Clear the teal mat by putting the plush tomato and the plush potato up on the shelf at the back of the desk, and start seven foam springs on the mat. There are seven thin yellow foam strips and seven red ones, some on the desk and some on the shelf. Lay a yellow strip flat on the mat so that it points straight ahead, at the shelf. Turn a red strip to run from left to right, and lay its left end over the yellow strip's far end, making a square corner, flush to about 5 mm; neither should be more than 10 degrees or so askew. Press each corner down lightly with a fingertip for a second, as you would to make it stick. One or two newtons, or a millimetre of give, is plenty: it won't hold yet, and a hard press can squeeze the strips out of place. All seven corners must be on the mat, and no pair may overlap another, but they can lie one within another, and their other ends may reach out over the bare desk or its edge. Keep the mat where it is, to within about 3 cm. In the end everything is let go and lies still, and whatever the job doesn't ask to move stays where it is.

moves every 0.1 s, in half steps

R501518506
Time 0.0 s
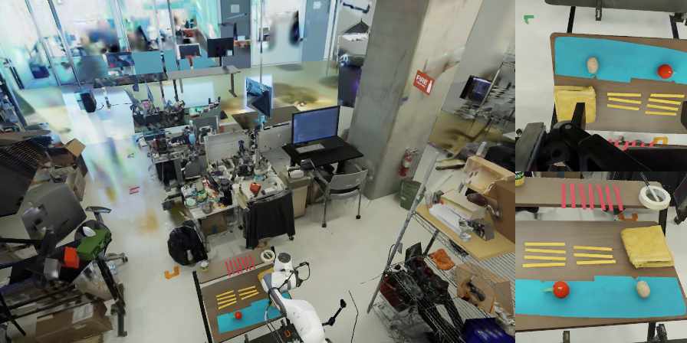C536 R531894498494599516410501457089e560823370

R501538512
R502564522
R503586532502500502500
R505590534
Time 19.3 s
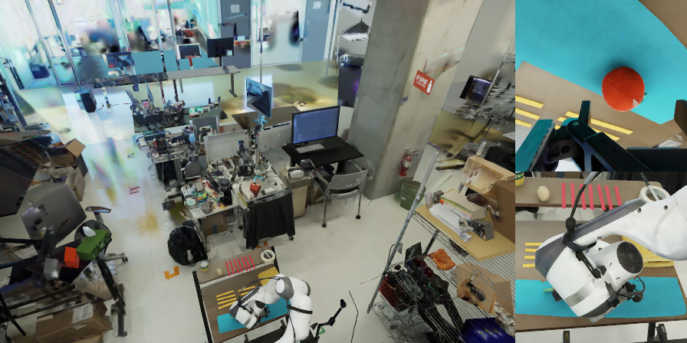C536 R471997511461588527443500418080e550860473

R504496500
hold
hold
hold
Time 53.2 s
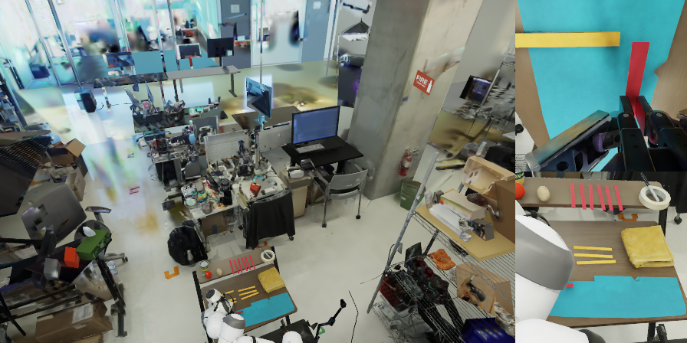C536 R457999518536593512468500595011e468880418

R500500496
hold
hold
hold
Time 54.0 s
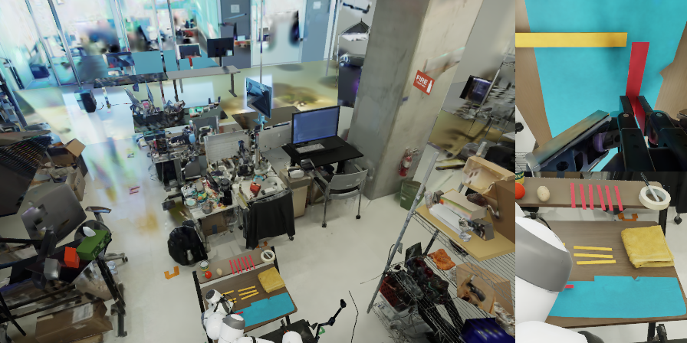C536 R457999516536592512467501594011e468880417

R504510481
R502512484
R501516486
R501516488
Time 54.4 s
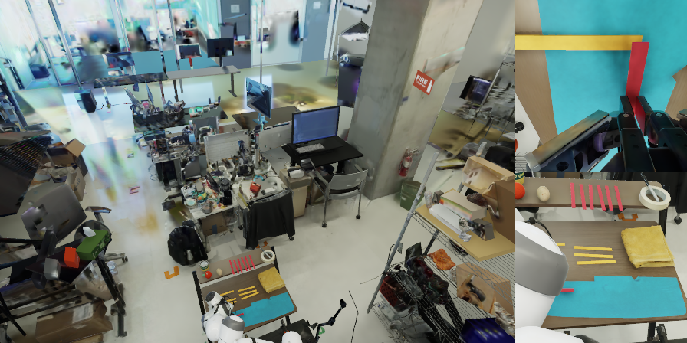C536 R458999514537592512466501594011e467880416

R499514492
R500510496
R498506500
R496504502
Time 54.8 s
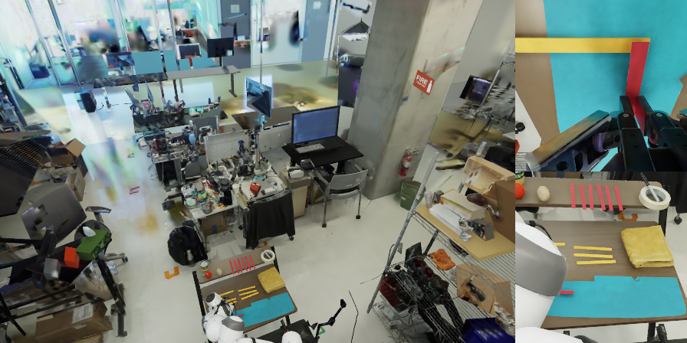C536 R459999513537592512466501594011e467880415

R496504502
R496504502
R496504502
R498504502
hold
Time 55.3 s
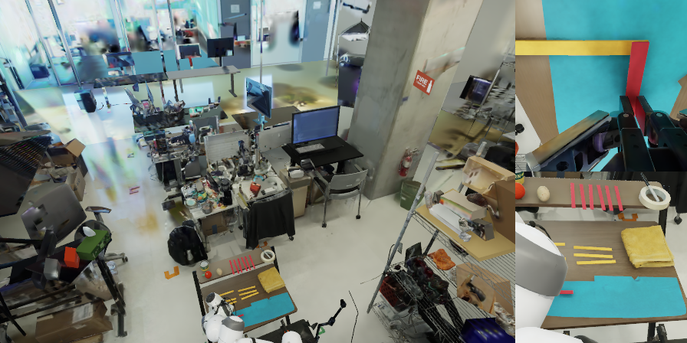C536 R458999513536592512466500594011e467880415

hold
R500502502500500502514
R500502502500500502511
R500496502500500500511
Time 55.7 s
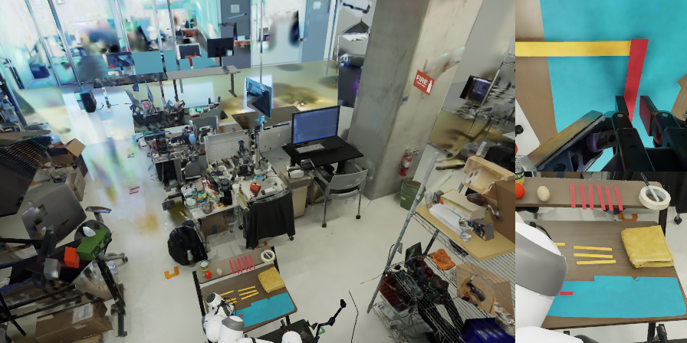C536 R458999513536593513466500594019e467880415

R500490500
R494480499497500506500
R487470495495500513500
R477468492491500525500
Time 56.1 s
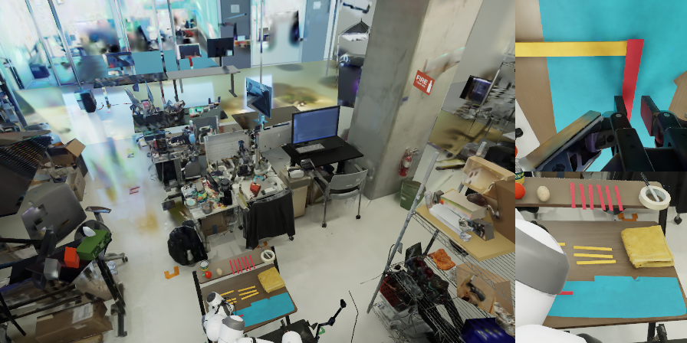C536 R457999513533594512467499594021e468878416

R469472487486498536500
R462480482482498544500
R460484480481498546500
R458488478482498540478
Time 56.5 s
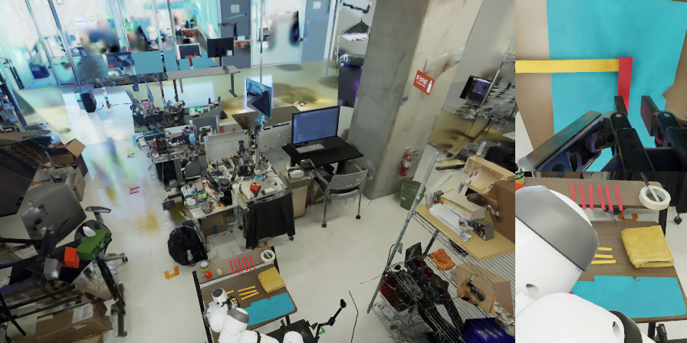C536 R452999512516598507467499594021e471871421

R458490480485498532478
R460494480488498523481
R470498483493498515491
R478506484497498508500
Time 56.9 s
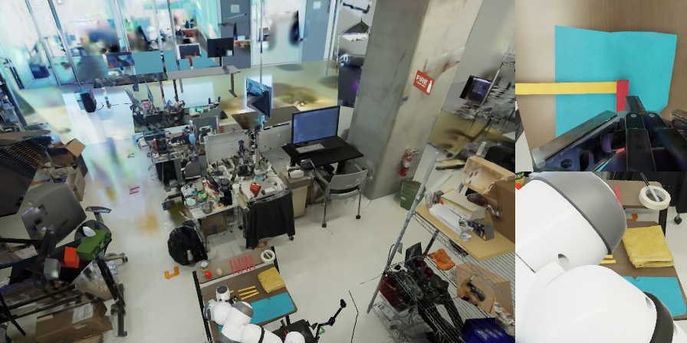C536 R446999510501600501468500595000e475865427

R485510487
R489516489
R489516493
R494514497
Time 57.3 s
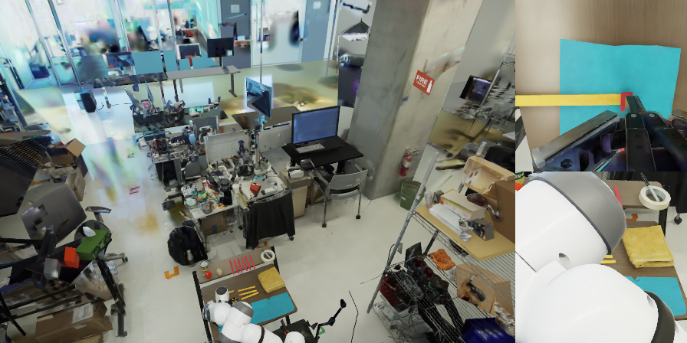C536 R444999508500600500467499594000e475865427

R496516502
R498516504
R501518506
R501518506
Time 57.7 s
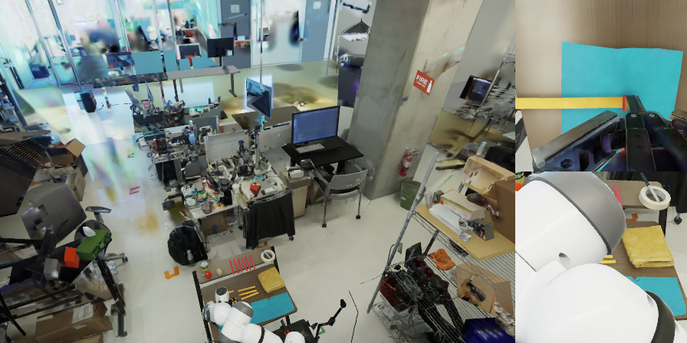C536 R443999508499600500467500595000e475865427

R501518506
R501518508
R501516508
R499514508
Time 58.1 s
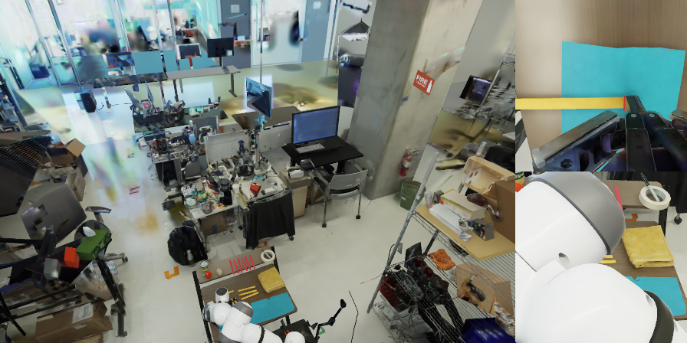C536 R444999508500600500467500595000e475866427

R499512508
R497508506
R498504504
hold
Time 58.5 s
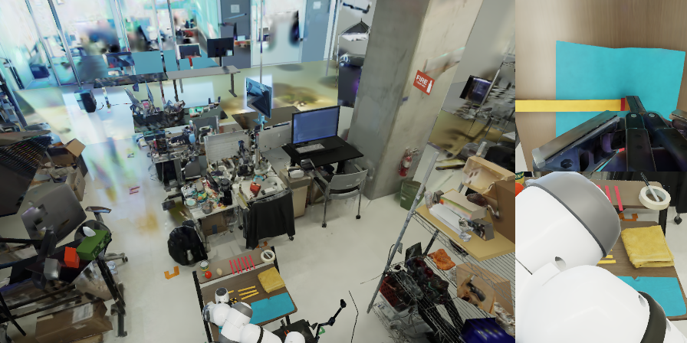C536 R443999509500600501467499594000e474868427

hold
R500496498
R502496498
R502496498
R502496498
R502496498
R502496498
R502496498
R502496496
R502496496
R502496496
R502496496
R502496496
R501496494
R499498494
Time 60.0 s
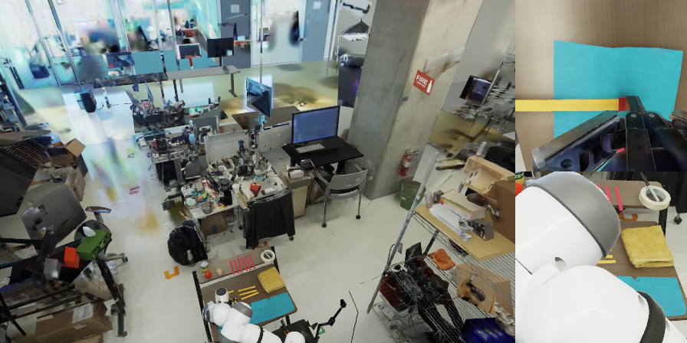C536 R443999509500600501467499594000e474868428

R500498496
R502498496
R502500498
R502502498
R502504498
R504504496
R504506496
R504506496
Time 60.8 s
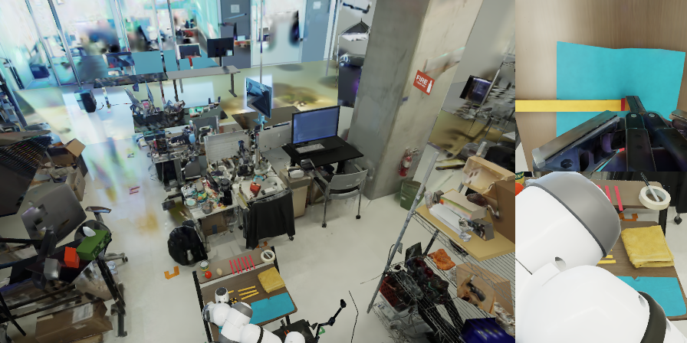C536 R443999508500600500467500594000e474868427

R504506498
R502506498
R502508500
R500508500
R500508500
R500506500
R500506500
R500506500
R498506500
R498506500
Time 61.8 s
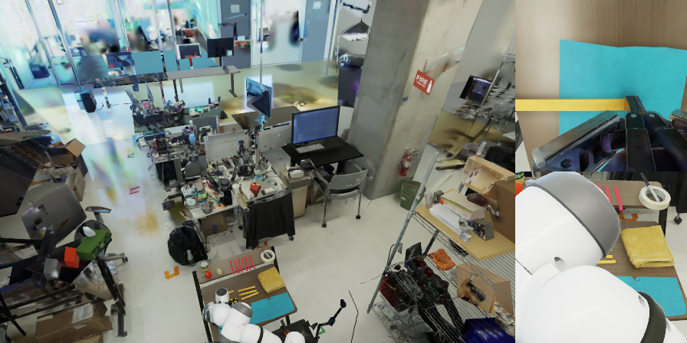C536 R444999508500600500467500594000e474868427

R498506502
R500504504
R501504506
R501504506
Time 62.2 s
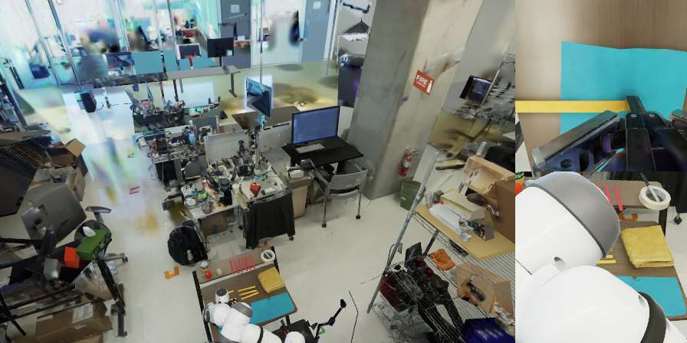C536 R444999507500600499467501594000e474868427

R501504506
R500504504
R500504504
hold
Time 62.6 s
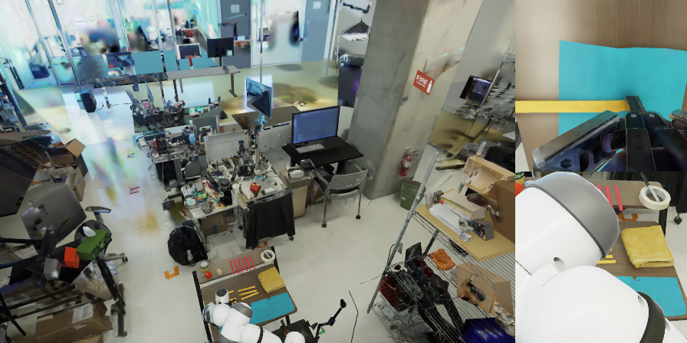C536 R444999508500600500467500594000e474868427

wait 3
R498500500
R498500498
hold
hold
R502492496
R503484494
R503472492
R505460491
R504448500
R505438510
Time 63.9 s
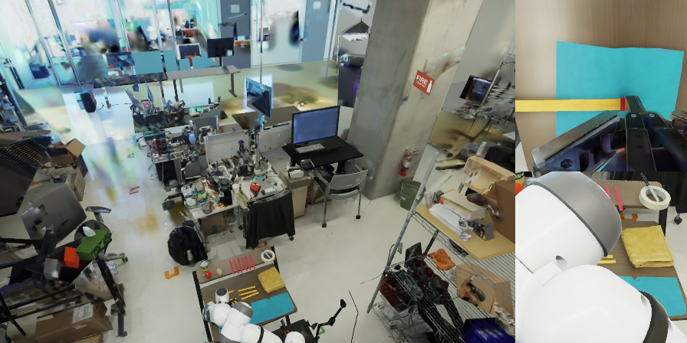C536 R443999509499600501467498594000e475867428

R505440534
R505448554
R505460554493496495500
R499470568494496497531
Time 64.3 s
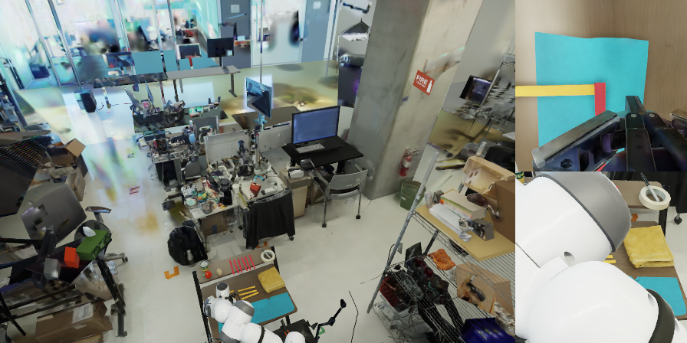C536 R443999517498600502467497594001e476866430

R496480581495496494531
R497488589495496494528
R496496595497496492518
R494502599497496492509
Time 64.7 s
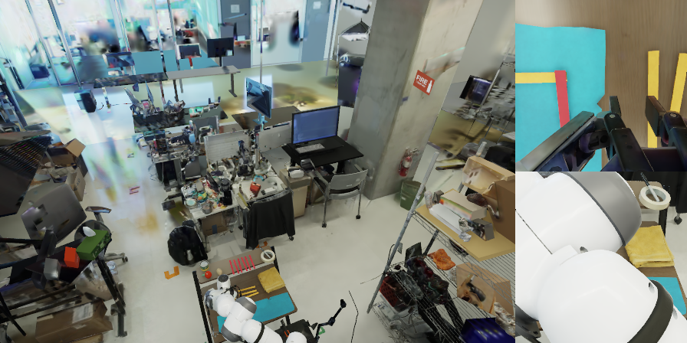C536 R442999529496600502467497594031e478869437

R494504597497496492500e512564563
R492506597497496492500
R490506598497496492500
R487508594497498492500
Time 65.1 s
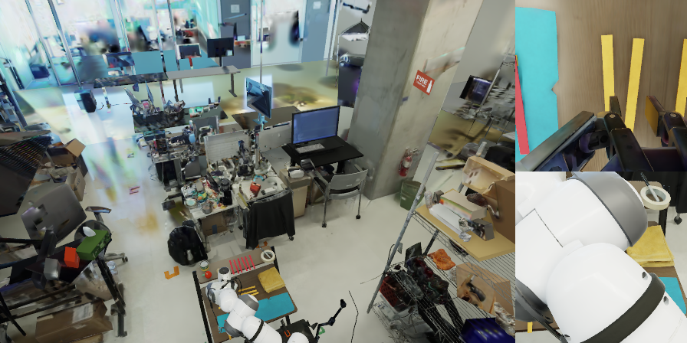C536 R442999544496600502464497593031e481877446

R485516594497498492500
R485522590497500492500
R484526578497500492500
R486540558497500490500
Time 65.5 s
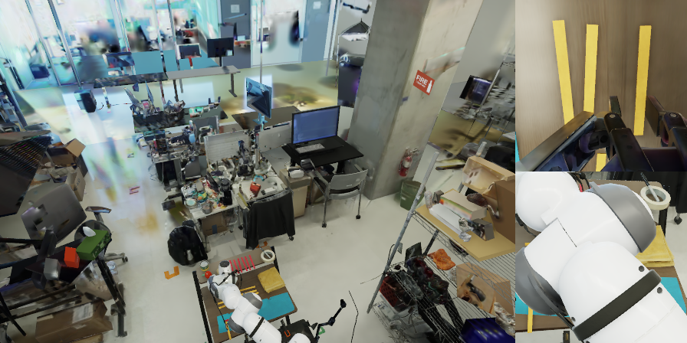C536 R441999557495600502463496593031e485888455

R488548539499500490500
R488544519499502490500
R490538505499502490500
R492530497497502490500
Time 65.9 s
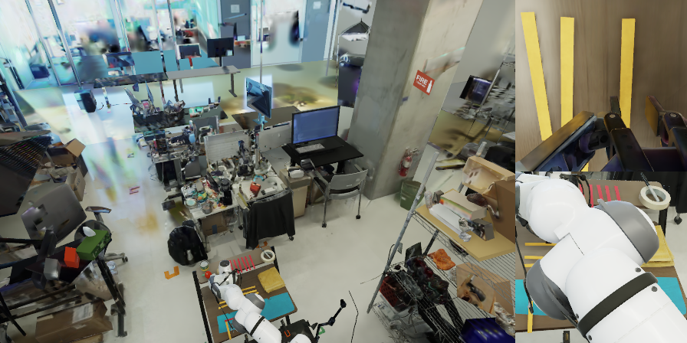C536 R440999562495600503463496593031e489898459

R493524493497502490500
R497520490497502490500
R499518490497502490500
R501518488495502490500
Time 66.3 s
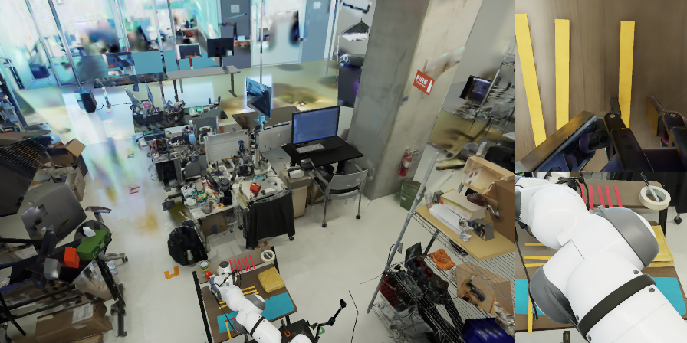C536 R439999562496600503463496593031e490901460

R501516488495502490500
R503514488497502490500
R503514488497502490500
R503512488497502490500
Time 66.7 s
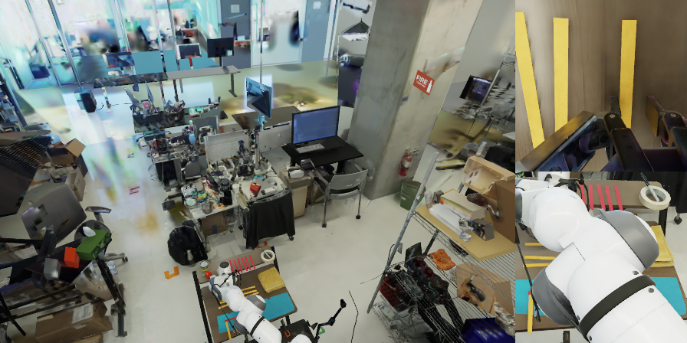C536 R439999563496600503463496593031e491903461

R501512488497502490500
R501512488497502492500
R501512488497502492500e509510507
R501510488497502492500e509508507
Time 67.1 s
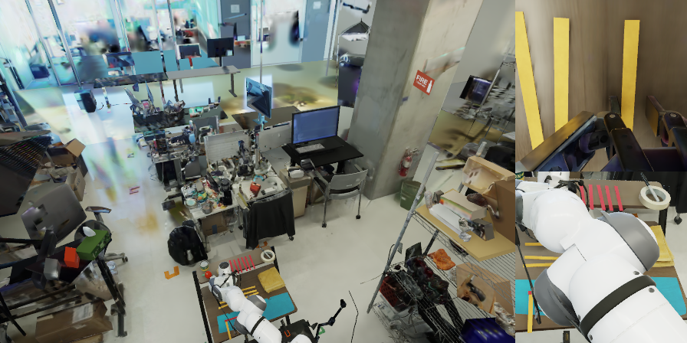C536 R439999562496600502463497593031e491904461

R501506490497502492500
R501504492499504492500
R501504490499504492500
R501504488499504492500
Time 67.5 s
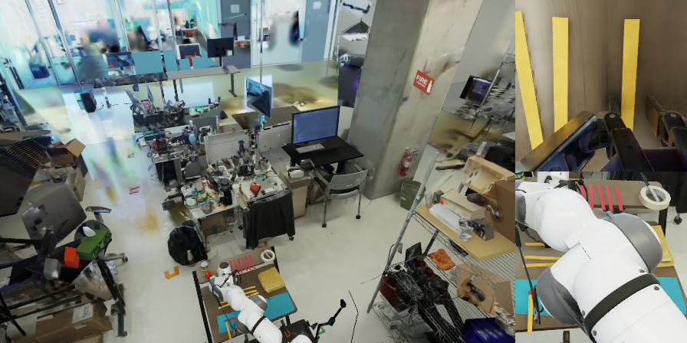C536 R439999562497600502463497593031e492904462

R499504488499502494500
R501504490
R501502490
R501502492
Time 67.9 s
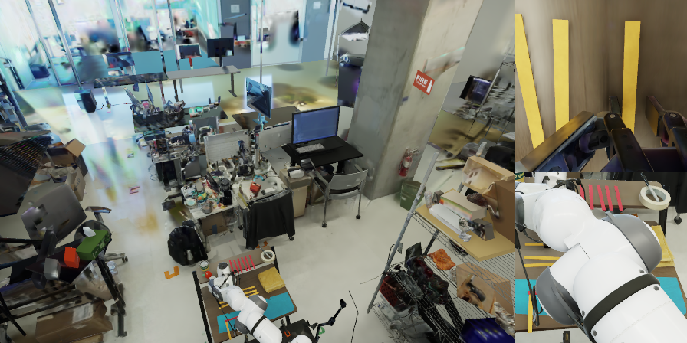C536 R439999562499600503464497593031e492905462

R501502492
R501502492498500498469
R501502494498500498469
R502502496498500498472
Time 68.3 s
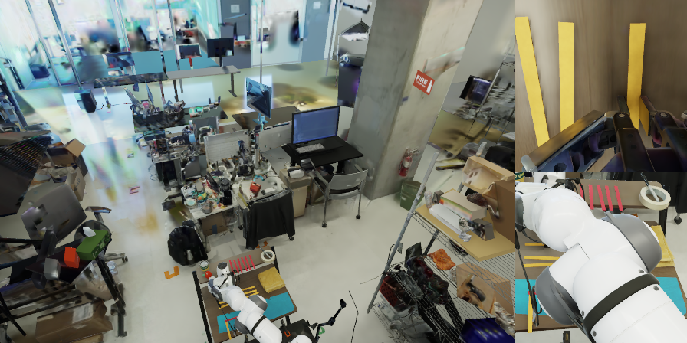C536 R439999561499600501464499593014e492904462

R502502502500500500482
R504482500500500500489
R504462496500500500489
R503448474500488500489
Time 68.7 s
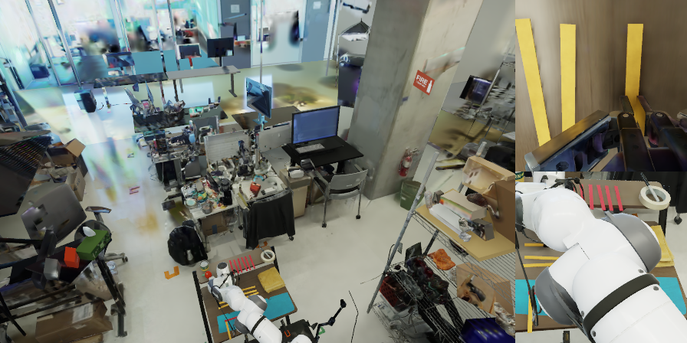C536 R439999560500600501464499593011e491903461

R503434453500478500490
R504434437500462500490
R509442427500450500490
R514454420500444500490
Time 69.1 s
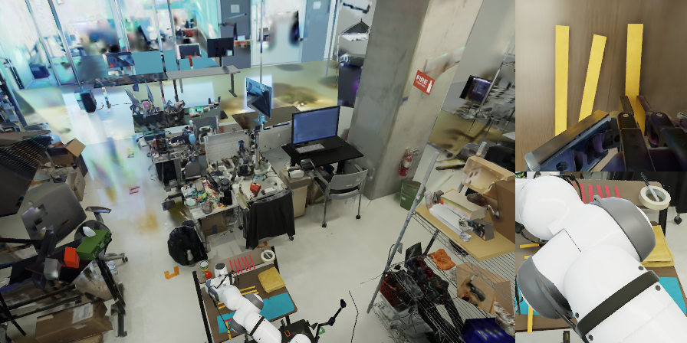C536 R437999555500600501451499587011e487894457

R520464418500442502490
R520470416500440502490
R520472416500440502490
R518472416500438502490e505394467
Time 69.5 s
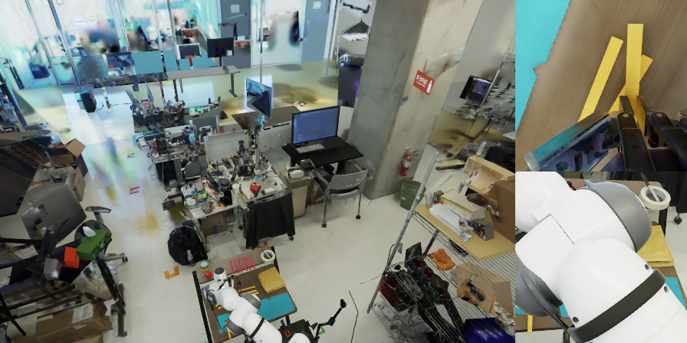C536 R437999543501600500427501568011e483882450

R516472418500438502490e511400471
R514470420500438504490
R514470422500438504490
R514468424500438504490
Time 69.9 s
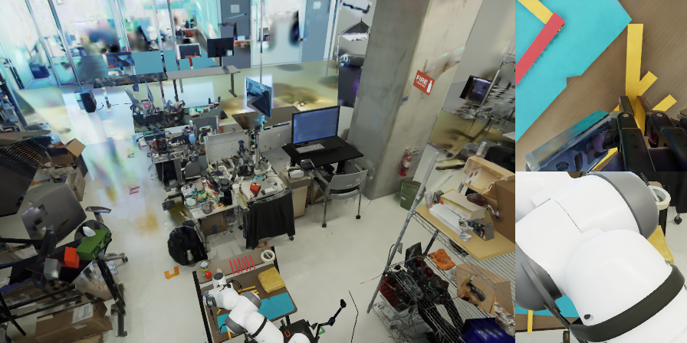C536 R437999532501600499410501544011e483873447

R514470424500438504490
R515470426502438504490
R515470426502438504490
R515472428502438504490
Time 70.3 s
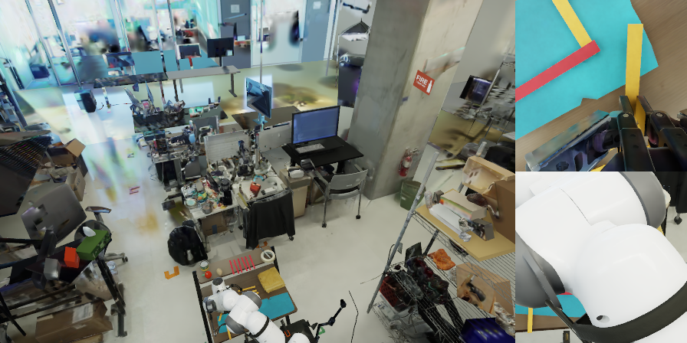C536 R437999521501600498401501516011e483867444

R515472428502438504490
R515474432502440504490
R515476432504440504490
R515480432504442504490
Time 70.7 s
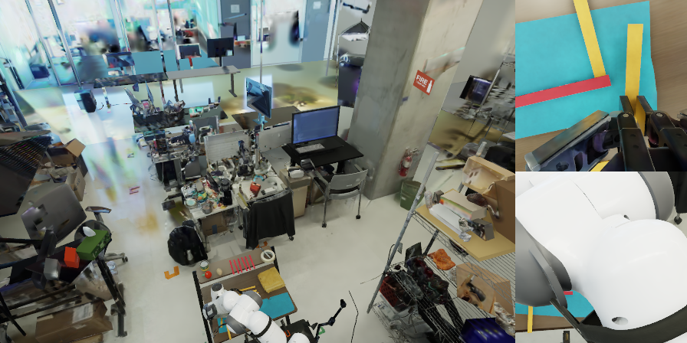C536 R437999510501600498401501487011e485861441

R516482436504446504490
R515482452504460504490
R515488466504474504490
R514494478504486504490
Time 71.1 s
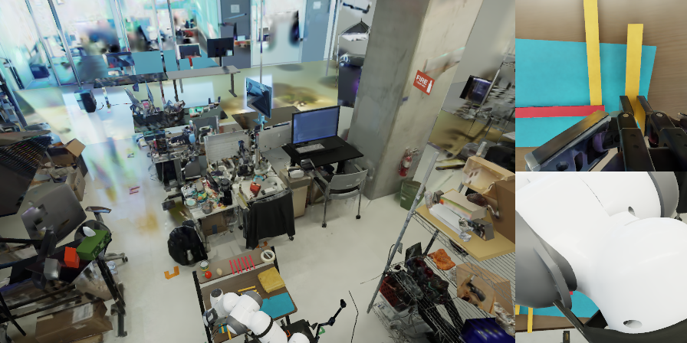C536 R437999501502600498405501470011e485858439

R513498487504492504490
R511500491504494504490
R508500499504494504490
R507502507506496503490
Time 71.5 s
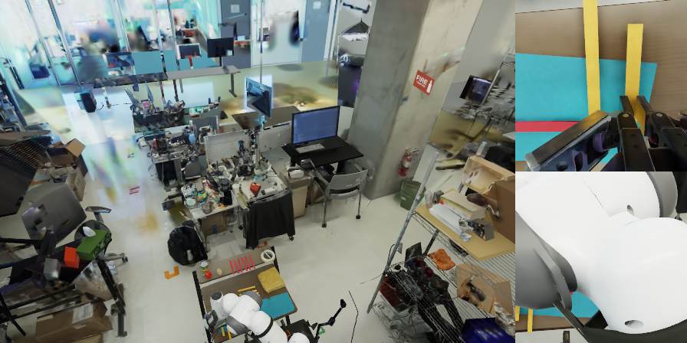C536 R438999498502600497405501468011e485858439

R505500512506496503490
R506502516506496503490
R504506516506496503490
R504506516506496503490
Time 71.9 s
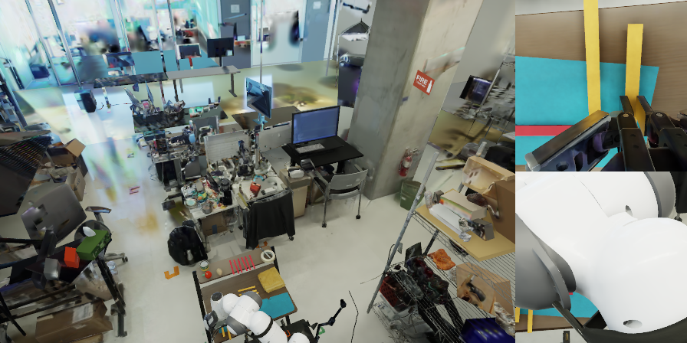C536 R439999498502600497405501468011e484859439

R504506518506496503490
R502502518507496505490
R500498518505496506490
R500496518505496506490
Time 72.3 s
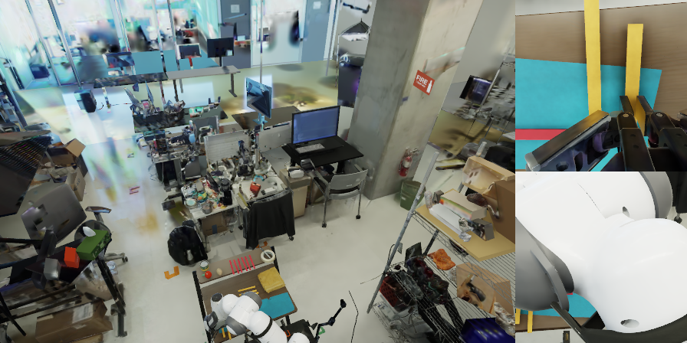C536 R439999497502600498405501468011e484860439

R500494520505498506490
R502494520505498506490
R502494516
R503496510
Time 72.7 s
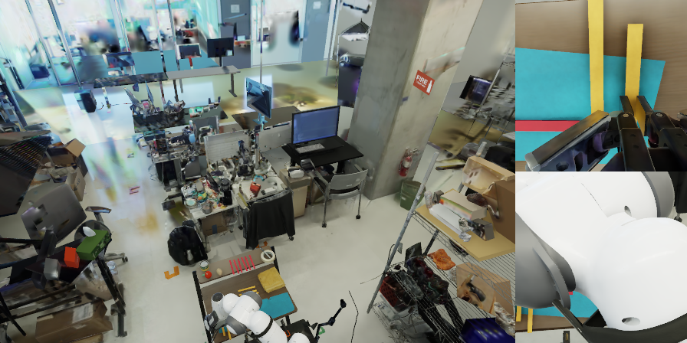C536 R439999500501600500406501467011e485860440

hold
R500498496
R499498494
R499498494
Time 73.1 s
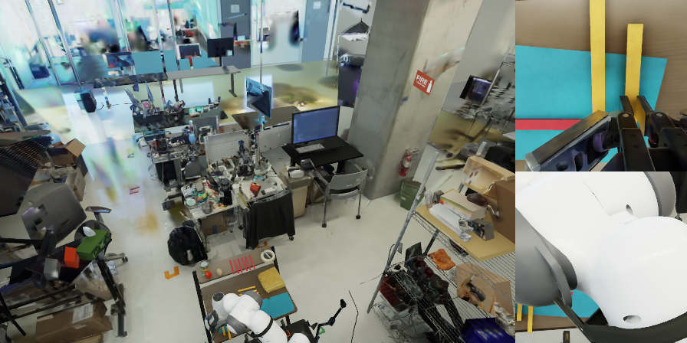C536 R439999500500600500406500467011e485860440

R500496496
R500496498
R500496500
R500496500
R500496500
R500496500
R502496500
hold
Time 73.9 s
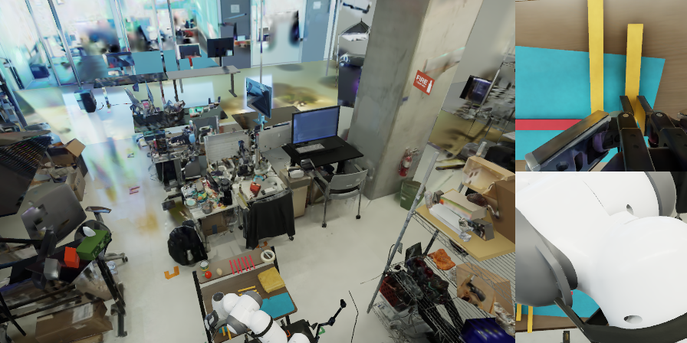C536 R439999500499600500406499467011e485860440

hold
hold
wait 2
R500500500500500498514
R500500500500500498509
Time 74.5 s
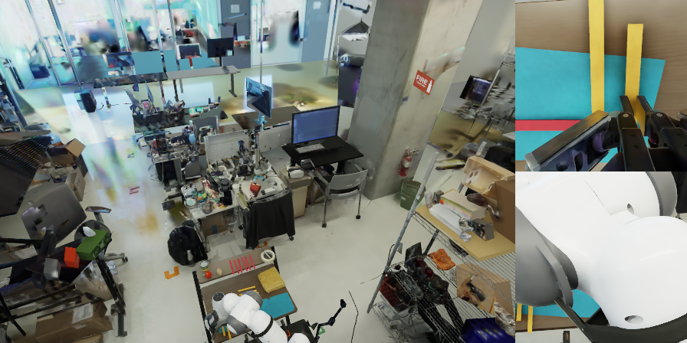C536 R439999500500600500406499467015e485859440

R500494500500500498509
R500490500
R502472504
R505456508
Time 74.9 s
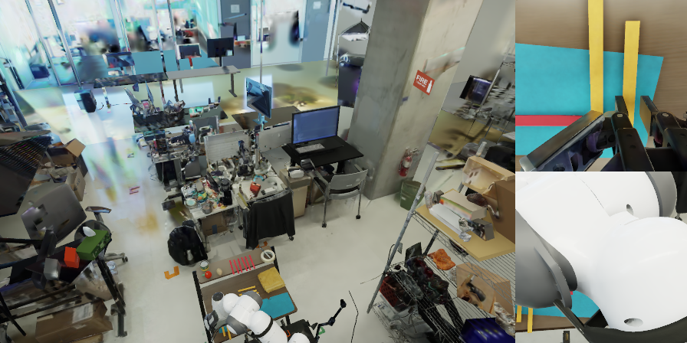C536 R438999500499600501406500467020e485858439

R512434535500500500500
R516418561504500500500
R522420578506500499500
R525430584506500499500
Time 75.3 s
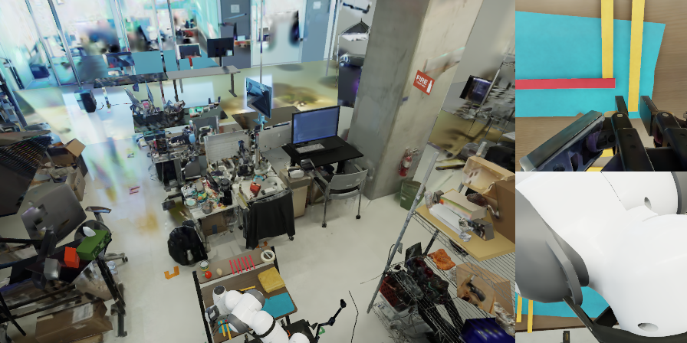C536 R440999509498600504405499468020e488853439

R525444584506498499500
R516466561
R513472567506496499508
R510472573506496499508
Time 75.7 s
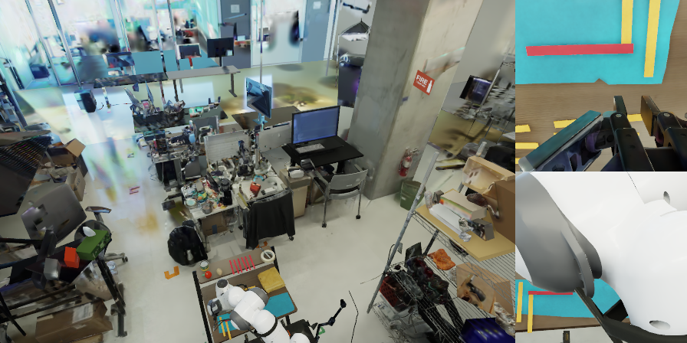C536 R443993519497600508405499468025e491851440

R511468587508496499507
R508474574506498499500
R510472577506498499500
R510472579506498499500
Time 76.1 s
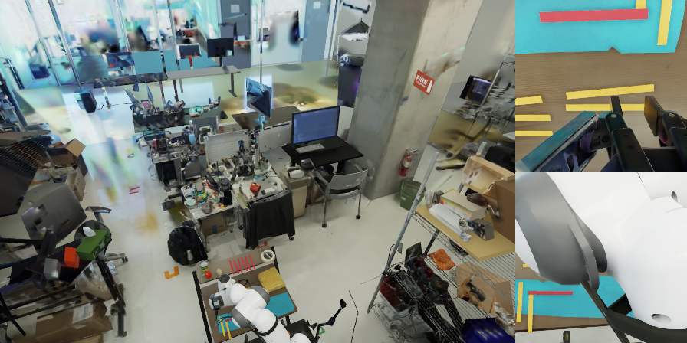C536 R445988529495599512405499469028e493851442

R511466589508496499500
R508476574506496497500
R510476577506496497500
R510474581506496499500
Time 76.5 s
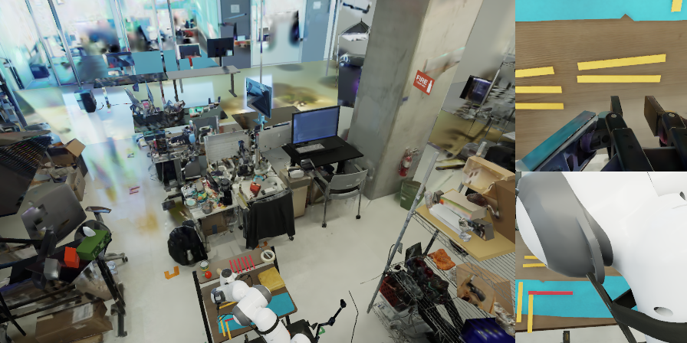C536 R446982539493598516405499469028e495851445

R511472591508498499500
R510480575506498497500
R508484582506498497500
R507484586508496497500
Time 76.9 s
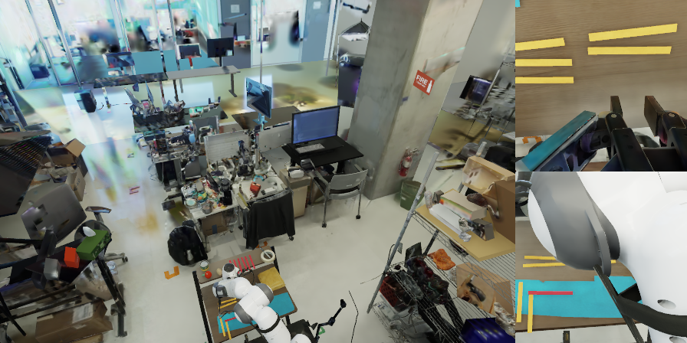C536 R448977549492598520405498469028e497851447

R508484600510496497500
R506494582508496497500
R507496588508498497500
R504498594508498497500
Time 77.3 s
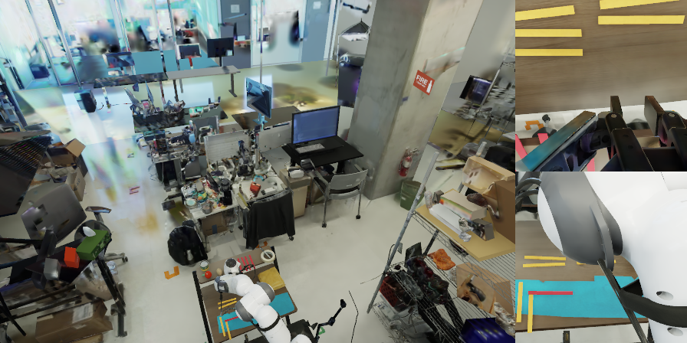C536 R450972559490596525405498469028e498853450

R503496606508498497500
R501502586506496497500
R501508592506496497500
R498512597508496497500
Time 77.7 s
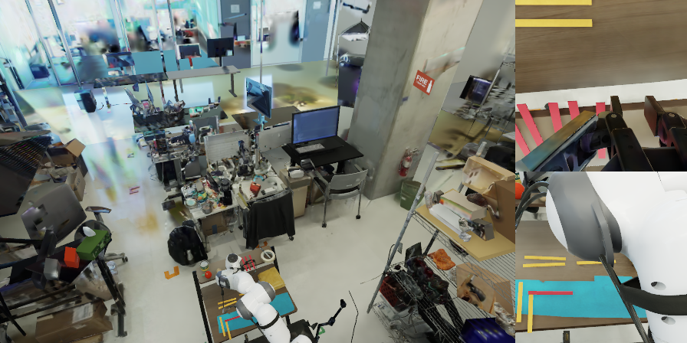C536 R451969569489595528405498470028e499856454

R495514609510498499500
R493518589506498497500
R491528593506498497500
R489534594506496499500
